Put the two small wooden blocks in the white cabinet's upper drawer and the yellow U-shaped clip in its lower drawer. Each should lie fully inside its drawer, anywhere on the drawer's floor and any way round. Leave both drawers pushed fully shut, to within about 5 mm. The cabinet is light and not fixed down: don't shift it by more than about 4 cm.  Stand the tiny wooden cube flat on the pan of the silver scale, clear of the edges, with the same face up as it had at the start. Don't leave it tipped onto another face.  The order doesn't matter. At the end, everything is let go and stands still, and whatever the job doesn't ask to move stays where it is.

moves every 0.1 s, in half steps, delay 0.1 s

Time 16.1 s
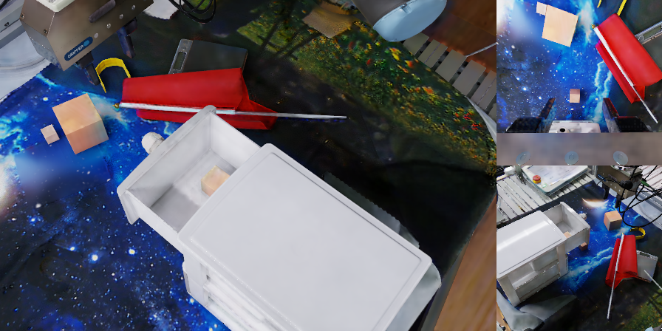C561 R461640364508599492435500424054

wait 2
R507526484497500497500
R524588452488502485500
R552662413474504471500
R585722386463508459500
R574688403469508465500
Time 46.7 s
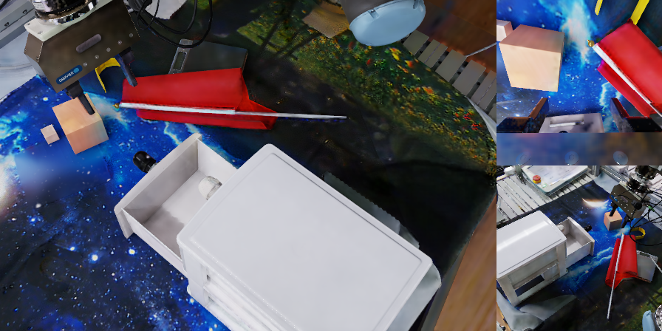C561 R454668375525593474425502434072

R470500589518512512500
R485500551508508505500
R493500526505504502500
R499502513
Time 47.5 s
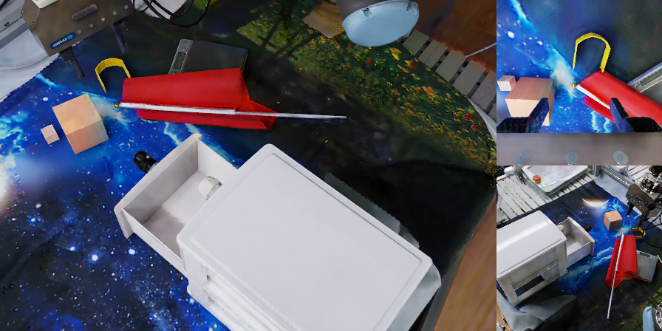C561 R449668390517597482420503440072

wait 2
R499518509506504504500
R497556536524514517500
R492588563537524531500
R492590569541528534500
R494570556532522528500
R495544536521516520500
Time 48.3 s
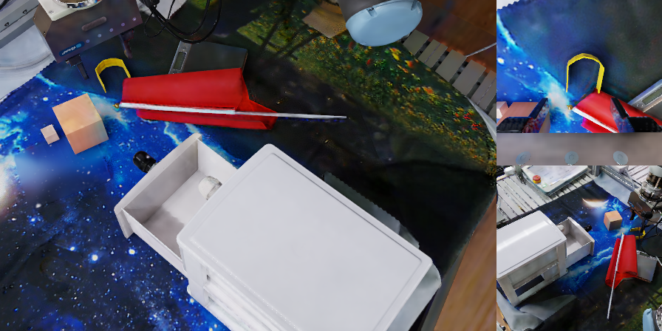C561 R448677395507600494416503447072

R497522520511508511500
R499510509505504507500
R500504504
hold
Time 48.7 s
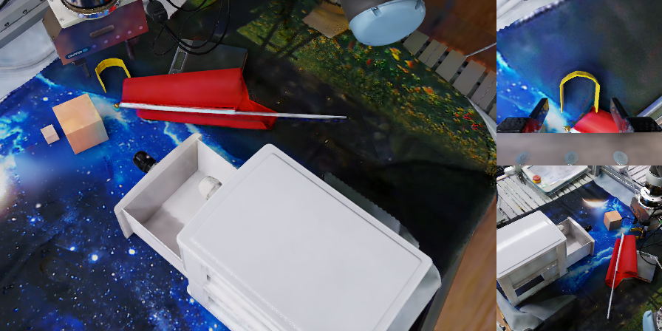C561 R448681399501600500413500451072

hold
hold
hold
hold
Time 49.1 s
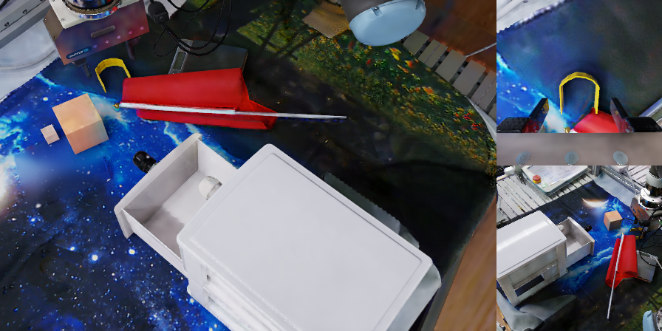C561 R448681399500600500413500451072

hold
R499508498
R499518498
R499528498
R500536500
R502536499
R502532499
R500524500
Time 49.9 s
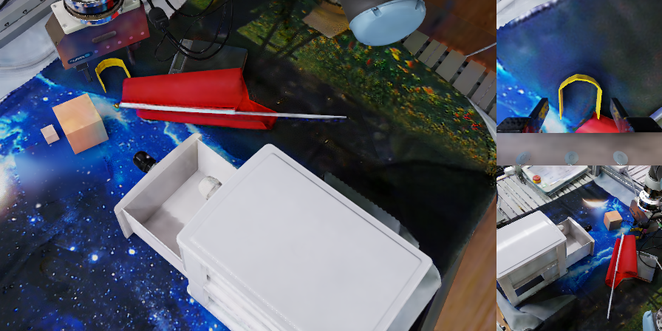C561 R447684399499600500413500451072

R500520500
R500514500499500498467
R500510500499500498467
R500506500499500498477
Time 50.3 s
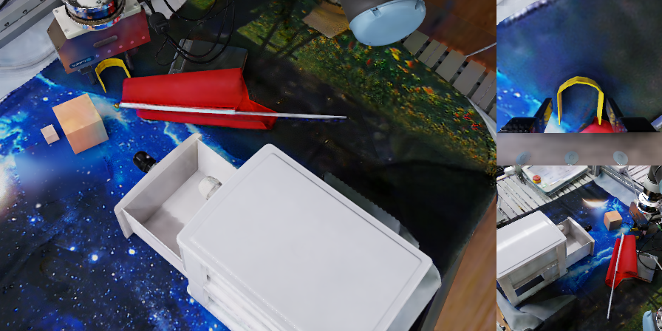C561 R447686399500600500413500451056

R501504502500500500490
R501504502500500500490
R501504502500500500490
R501492502
R501480502
R503468501
R500458500
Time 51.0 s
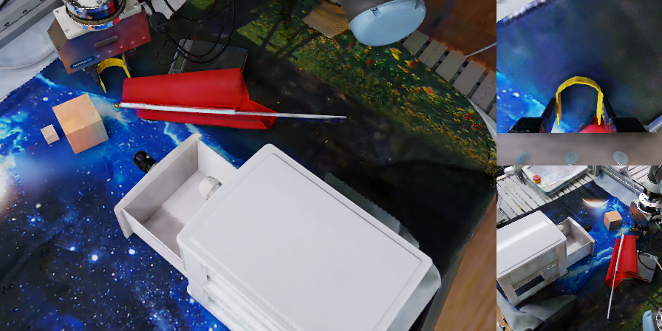C561 R448686399500600500413500451050

R501454497
R503452497
R504452494
R508452493
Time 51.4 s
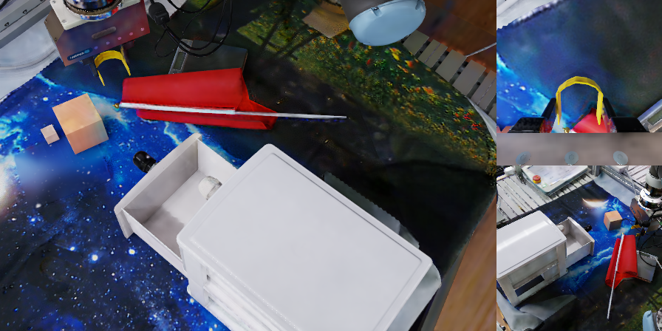C561 R448681399500600500413500451050

R510452492
R512452491
R510464492
R506476493
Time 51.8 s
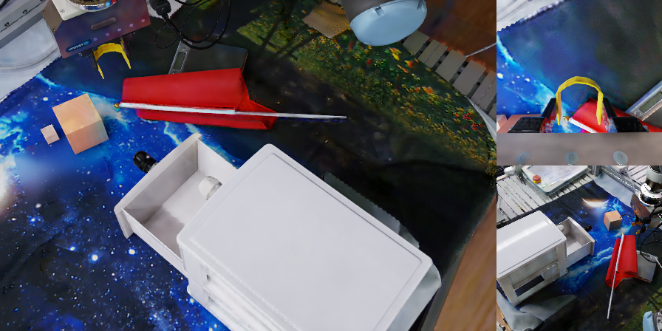C561 R449675398500600500413500451050

R503486497
R501492497
R499496498
hold
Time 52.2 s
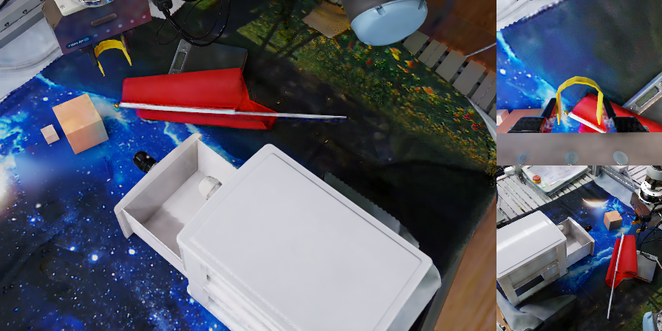C561 R450673397500600500413500451050

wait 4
R504496481500498500490
R515482432499490498490
R537462362497478497490
R570442287494466496490
R565448312497470497490
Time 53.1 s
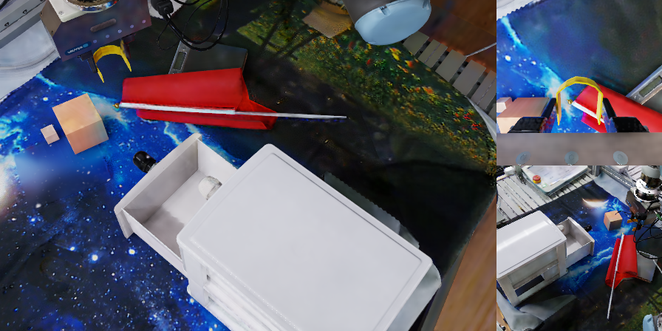C561 R451670390500600499415500448050

R601436273494464496490
R638430252496460495490
R618444300496468495490
R645440292496464495490
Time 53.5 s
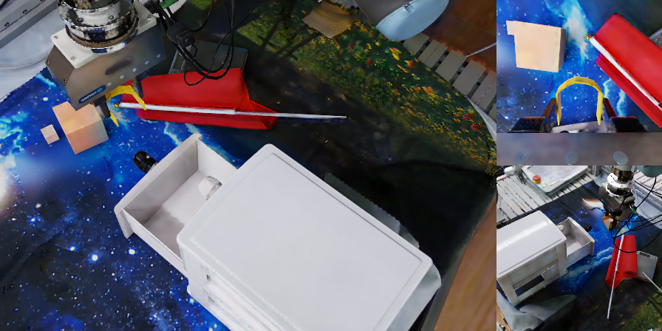C561 R460664367501600497422499437050

R651444313496466495490
R635452345496472495490
R601466390499480496490
R565480434499488496490
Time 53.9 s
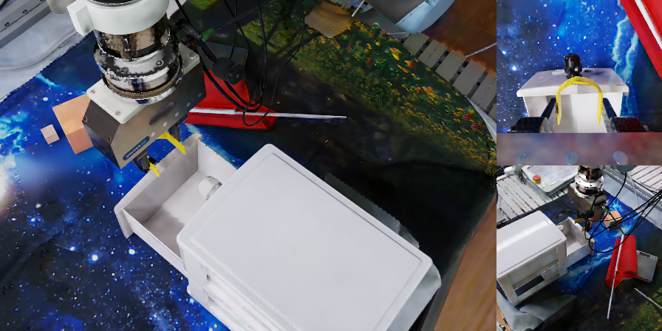C561 R479656340504600496433499426050

R536490465499494498490
R518498485
R508500493
R503502497
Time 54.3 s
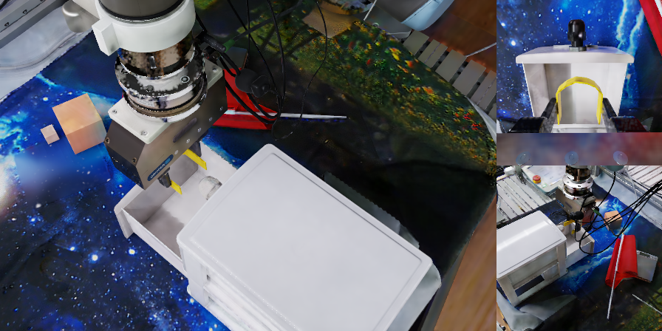C561 R485654334505600495436500423050

hold
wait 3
R498512501
R497524499
R497534497
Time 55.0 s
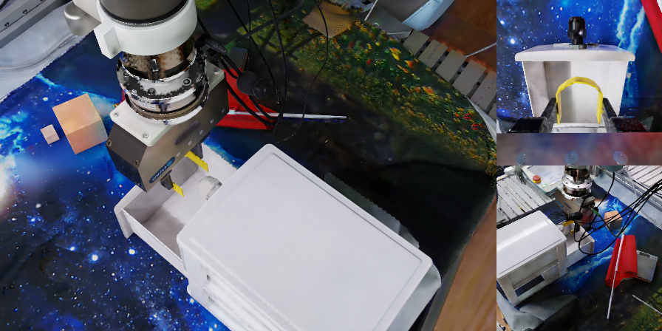C561 R485654333505600495436500423050

R499542496
R499546498
R501548497
R501548497
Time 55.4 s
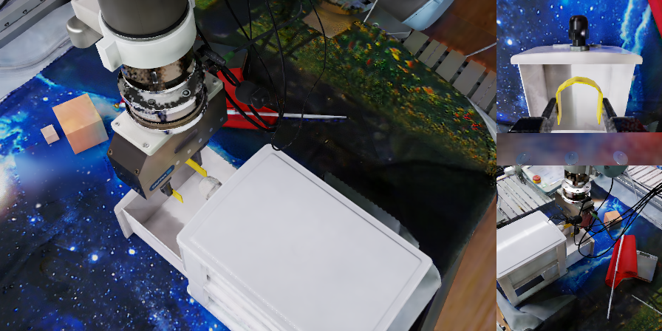C561 R485659333505600495436500423050

R501550497
R504550499
R504550499
R504550499
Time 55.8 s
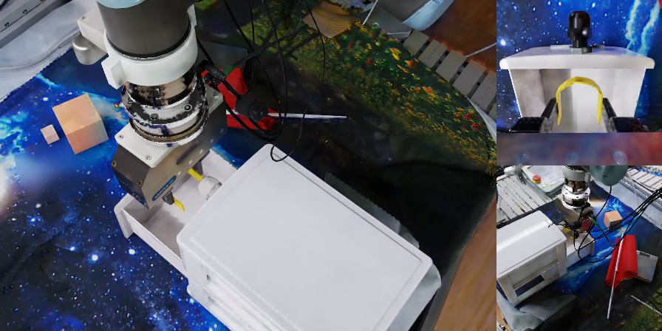C561 R485664333505600495436500423050

R504550499
R504550499
R504548499
R504548499
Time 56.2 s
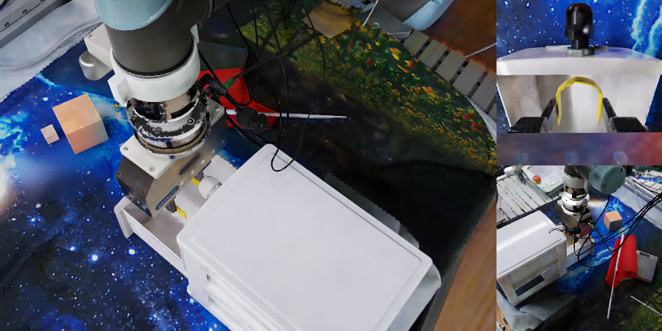C561 R485669332505600495436500423050

R504548499
R504550499
R504550499
R502544499
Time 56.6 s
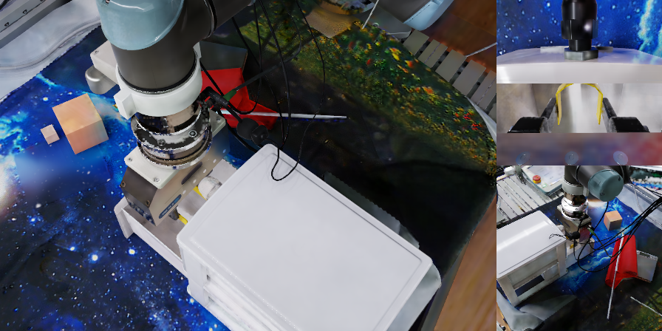C561 R485676332505600495436500423050

R502538499
R503526501500500500514
R503518501500500500512
R503510501502500499509
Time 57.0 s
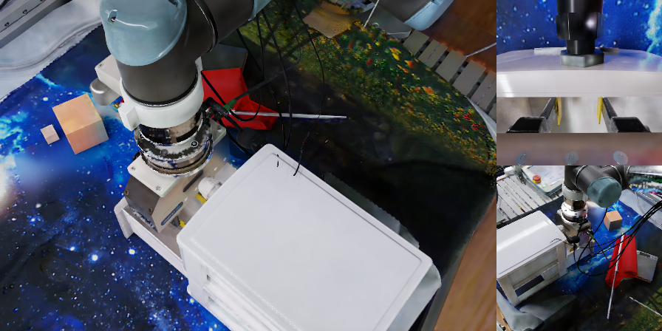C561 R485680332505600495436500423055

R503506501
hold
hold
R498488501
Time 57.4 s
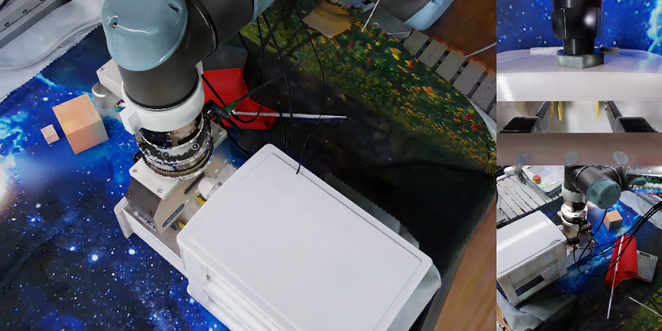C561 R486681332506600496436500423060

R498476501
R496464501
R496456501
R496450501
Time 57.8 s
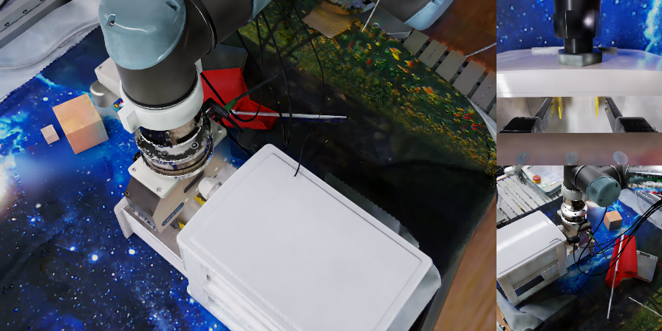C561 R486680332506600496436501423060

R496448501
R494448502
R494446502
R494446502
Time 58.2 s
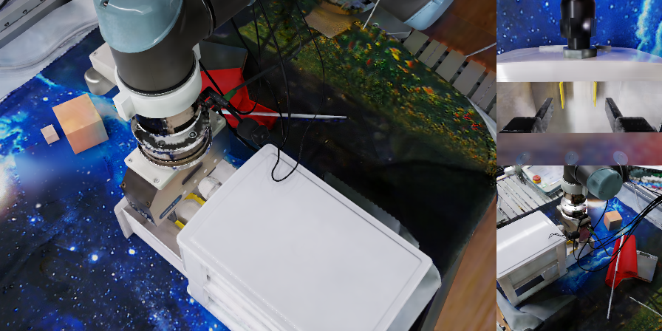C561 R486674332506600496436501423060

R494446502
R497446503
R497446503
R497458503
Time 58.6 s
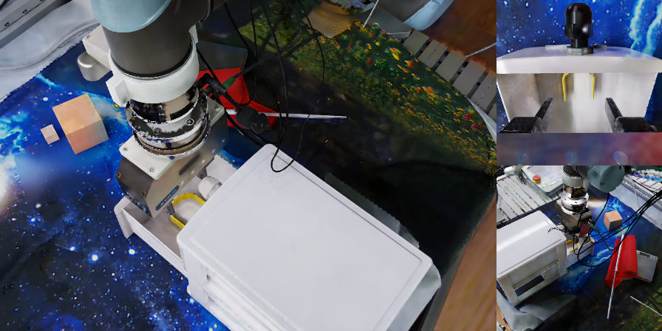C561 R485668332506600496436501423060

R496470501
R496482501
R498490501
R498494501
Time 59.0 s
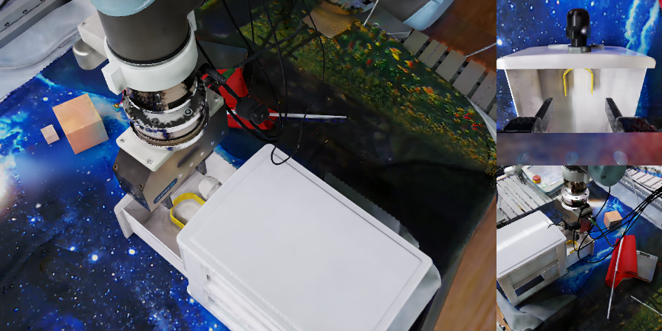C561 R485665333506600496436501423060

R498494501
R498496501
hold
hold
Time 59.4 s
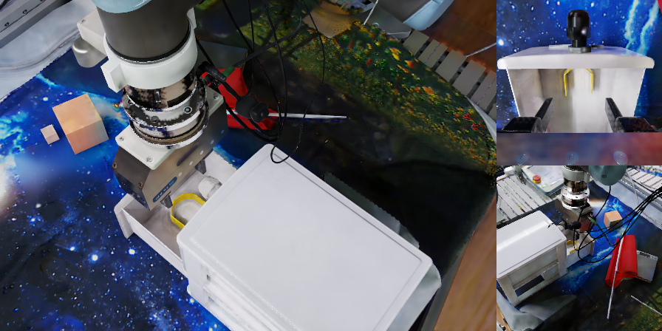C561 R485664333506600496436501423060

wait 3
R492500507497500497500
R483498513493500492500
R476498520489500489500
R471496526488500485500
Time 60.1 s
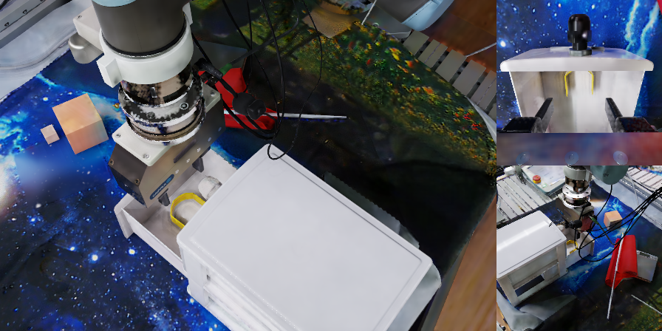C561 R484663333507600495436500423060

R470496529487500483500
R468496529487500483500
R468496529487500483500
R467496530487500483500
